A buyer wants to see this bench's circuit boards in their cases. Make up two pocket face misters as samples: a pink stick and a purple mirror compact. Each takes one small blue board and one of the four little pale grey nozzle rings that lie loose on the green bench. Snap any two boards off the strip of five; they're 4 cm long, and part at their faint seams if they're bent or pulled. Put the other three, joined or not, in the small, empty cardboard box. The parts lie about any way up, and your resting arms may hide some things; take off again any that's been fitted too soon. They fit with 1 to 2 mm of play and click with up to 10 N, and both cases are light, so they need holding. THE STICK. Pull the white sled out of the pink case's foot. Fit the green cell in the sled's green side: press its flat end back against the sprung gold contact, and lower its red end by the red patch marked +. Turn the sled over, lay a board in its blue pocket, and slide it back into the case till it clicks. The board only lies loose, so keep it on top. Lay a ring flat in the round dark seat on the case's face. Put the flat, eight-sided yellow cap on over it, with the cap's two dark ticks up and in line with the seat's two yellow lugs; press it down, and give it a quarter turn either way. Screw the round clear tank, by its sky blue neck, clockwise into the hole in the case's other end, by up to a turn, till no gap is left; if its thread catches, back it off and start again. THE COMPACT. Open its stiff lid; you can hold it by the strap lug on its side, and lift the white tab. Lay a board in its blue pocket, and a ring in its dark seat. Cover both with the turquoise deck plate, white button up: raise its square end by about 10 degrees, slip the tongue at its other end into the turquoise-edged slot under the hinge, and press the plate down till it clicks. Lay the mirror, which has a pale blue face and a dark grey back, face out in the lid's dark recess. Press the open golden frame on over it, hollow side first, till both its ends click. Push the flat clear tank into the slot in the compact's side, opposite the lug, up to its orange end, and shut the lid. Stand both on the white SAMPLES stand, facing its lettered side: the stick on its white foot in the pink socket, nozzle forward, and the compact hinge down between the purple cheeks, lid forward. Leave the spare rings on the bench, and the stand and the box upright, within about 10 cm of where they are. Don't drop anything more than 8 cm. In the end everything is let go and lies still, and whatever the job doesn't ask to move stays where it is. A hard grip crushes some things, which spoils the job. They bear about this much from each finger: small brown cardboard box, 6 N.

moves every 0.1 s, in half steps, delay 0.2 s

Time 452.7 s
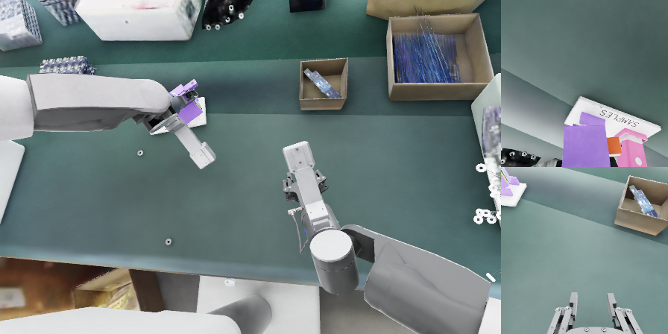C568 R498662301483567573598500522037e572583216 L425660354484582555411513455060e389547286

L485510527507524512490
L489508521504518508490
L489506519504514508490
L489506517504512506490e470524503
L491508514504512504490e466526504
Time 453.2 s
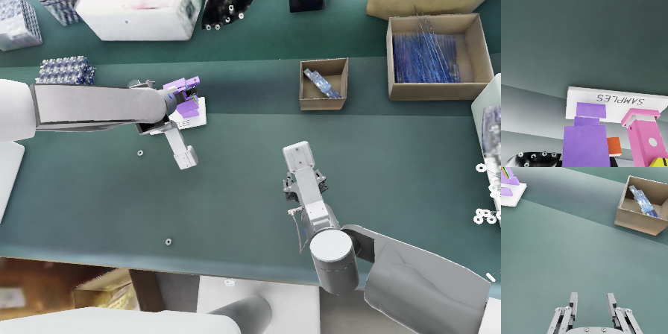C568 R498662301483567573598500522037e572583216 L423661360488577563403503478060e386549286

L491508512502510502490
L494504508502506502490
L492504508502504504490e474524501
L492508510504506504490e466532502
L494508506
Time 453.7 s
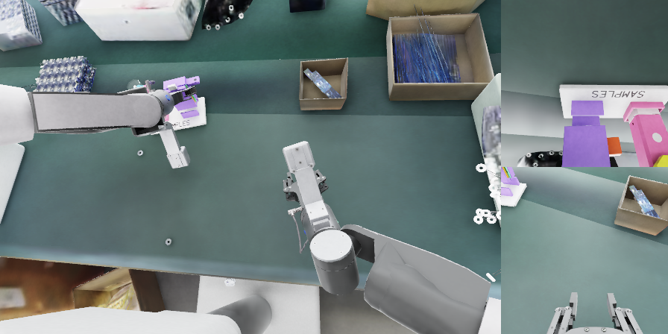C568 R498662301483567573598500522037e572583216 L422662363492574566401500488060e382553287

L496504502
L498498502
L498498502
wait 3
L500500500
L500504500
L500508498e478524499
L500512498e472534499
L500516496
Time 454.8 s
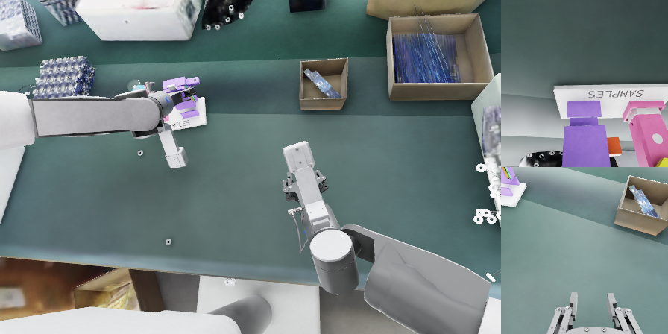C568 R498662301483566573598500522037e572583216 L421664364492573568401499490060e378558287

L502516496
L500514500e482530499
L500514500e478536497
L498518496
L500518498
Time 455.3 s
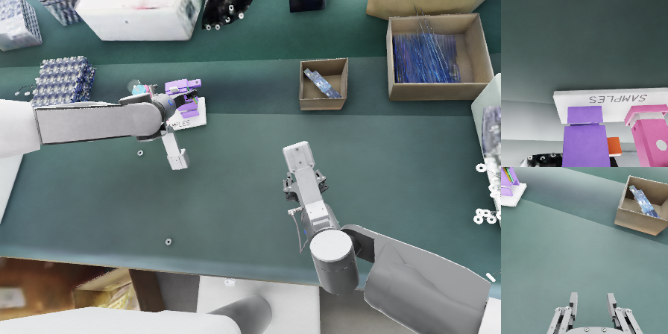C568 R498662301483566573598500522037e572583216 L421666364492573568401499490060e373564287

L500512500
L502514498e488526497
L502516498e486530497
L500516496
L500512498
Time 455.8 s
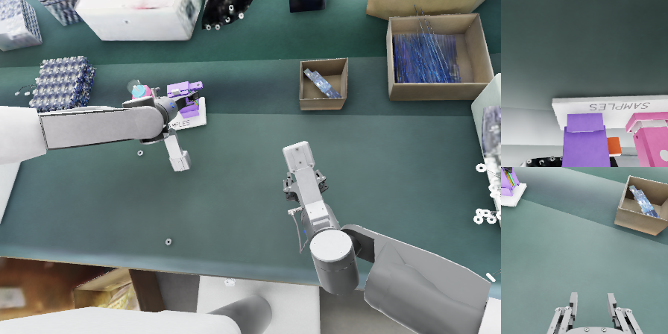C568 R498662301483566573598500522037e572583216 L421670364492573568401499490060e371570287

L500512500
L502510500
L502506500
Le492512496
Le492512496
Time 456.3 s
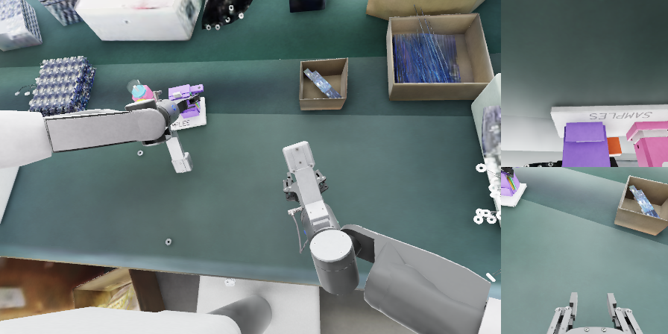C568 R498662301483566573598500522037e572583216 L421672364492574567401499489060e371572287

L498504498
hold
hold
hold
hold
